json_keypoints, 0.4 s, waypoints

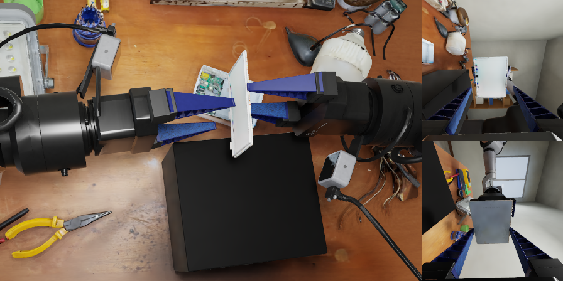R 337 31 256, -1 100 0, 0 0 100, 82. L 316 69 260, 18 -98 0, 1 0 100, 98. Camera 146 204 847, 22 -21 -95, -4 -98 20
{"right": {"points": [338.5, -89.2, 255.4, 336.6, 30.8, 204.8, 336.8, 30.7, 306.3]}, "left": {"points": [294.5, 186.9, 259.5, 316.8, 69.0, 318.6, 316.1, 68.9, 200.5]}}

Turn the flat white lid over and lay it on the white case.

{"right": {"points": [396.2, -89.1, 259.7, 384.9, 12.3, 182.1, 365.0, 35.0, 267.1]}, "left": {"points": [294.6, 274.8, 266.1, 317.7, 156.8, 324.9, 316.8, 157.2, 206.1]}}
